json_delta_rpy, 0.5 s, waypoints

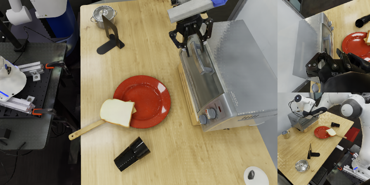R 784 -27 260, 35 -46 -81, -93 -12 -34, 46. Camera 580 -418 747, 1 44 -90, 100 -2 0

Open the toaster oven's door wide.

{"arm": {"position": {"x": -102.5, "y": -19.1, "z": -73.7}, "rotation": {"roll": 1.1, "pitch": -14.7, "yaw": 0.4}}}
